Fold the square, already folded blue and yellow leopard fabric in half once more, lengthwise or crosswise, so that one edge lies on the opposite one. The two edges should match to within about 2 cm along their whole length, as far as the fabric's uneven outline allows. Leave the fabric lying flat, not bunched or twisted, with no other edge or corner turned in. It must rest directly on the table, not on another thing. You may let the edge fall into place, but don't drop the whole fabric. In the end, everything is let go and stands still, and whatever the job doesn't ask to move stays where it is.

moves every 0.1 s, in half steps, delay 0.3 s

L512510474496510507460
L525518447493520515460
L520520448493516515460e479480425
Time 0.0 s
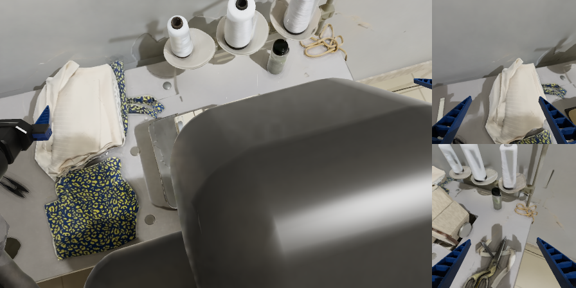C573 R592672328449559563577498564101e609643224 L405676324498560580600499503101e436665220

L518522447491516514460e473470418
L528528437488524517470
L522522448491518514487
L522520450494516513500
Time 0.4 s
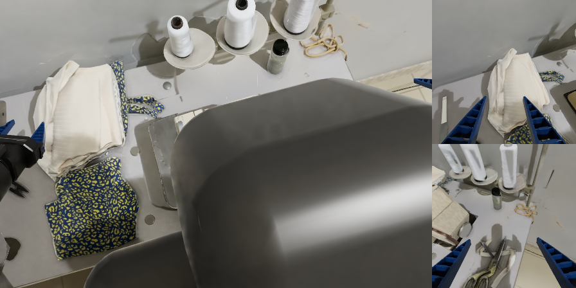C573 R592672328449559563577498564101e609643224 L408678316501562578599508492046e434663211

L528524442493522517500e491462426
L522522448492518512500e485458433
L523526446490518514500
L527528441491520516500
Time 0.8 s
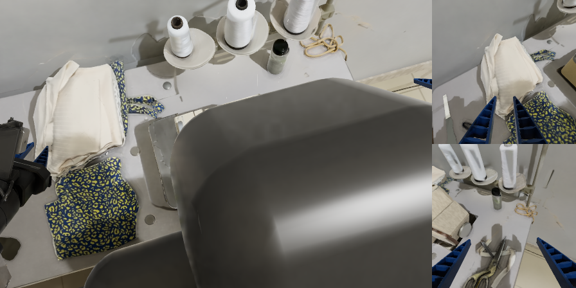C573 R592672328449559563577498564101e609643224 L414683305505567574595519477025e434659199

L524524449494518513500
L522524450494518513500
L526528443491520516500
L524526451492516512500e513468458
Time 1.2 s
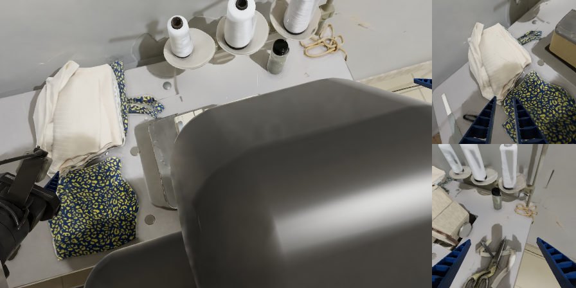C573 R592672328449559563577498564101e609643224 L419688293508572569587528461025e435651186

L524528451492516512500e514468460
L526534443491522516500
L521528452492518512500
L521530452492516512500
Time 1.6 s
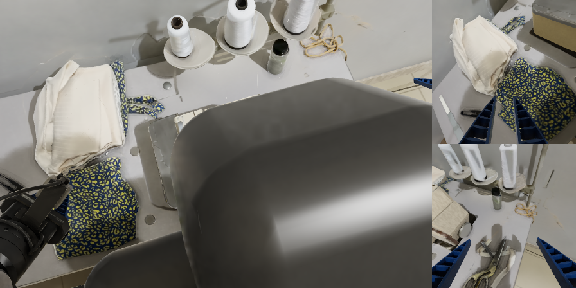C573 R592672328449559563577498564101e609643224 L423693284509576565579534449025e438646178

L525536447493522517500
L523532453492518512500
L520534454492516512500
L523542453493520517500
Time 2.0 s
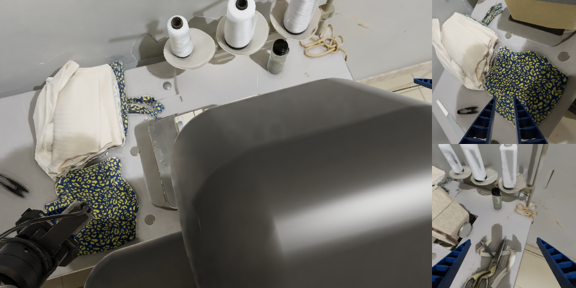C573 R592672328449559563577498564101e609643224 L427699274509580559566540436025e442640171

L522538456492516512500
L520542462492516512500
L518548464491518514500
L519544466493516510500
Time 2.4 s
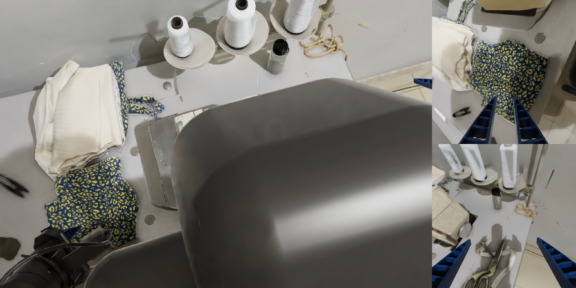C573 R592672328449559563577498564101e609643224 L431706265508584554552543426025e447635167

L510524482496508505500
L505524489496506505500
L502528492498510508500
L506526494498508506500
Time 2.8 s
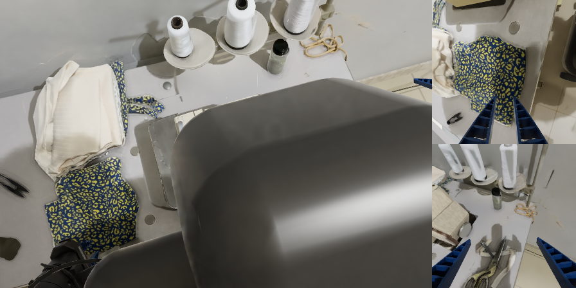C573 R592672328449559563577498564101e609643224 L434715258506587549539543418025e450634165

L504520495496506505500
L503516497497506503500
L503514499499506504500
L501512496
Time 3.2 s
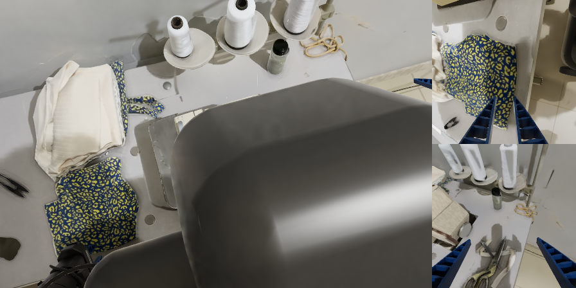C573 R592672328449559563577498564101e609643224 L435720256505588547532543415025e451634165

L503510499499504502500
L501512496497504503500
L501512498
L503508499499502502500
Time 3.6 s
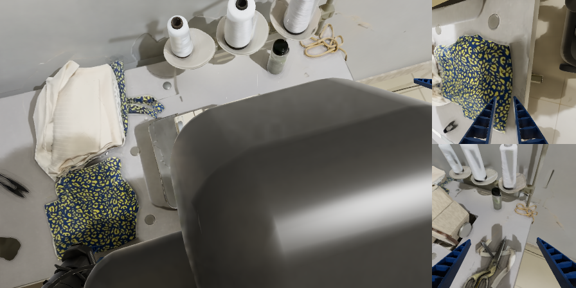C573 R592672328449559563577498564101e609643224 L435722256504589546528543414025e451635166

hold
hold
hold
hold
